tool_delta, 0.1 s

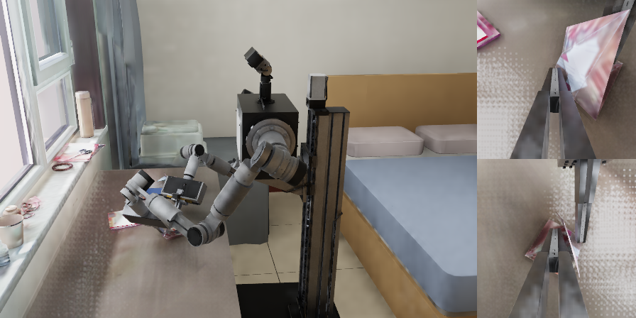R -249 802 1504, -29 71 -65, -92 -1 40, 0. L -291 833 1502, 20 76 62, 95 0 -31, 0. Base. Camera 850, 0 34 94, 100 0 0

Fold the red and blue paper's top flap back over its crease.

R503511500504500496500 L497500499500499500500 B500500500
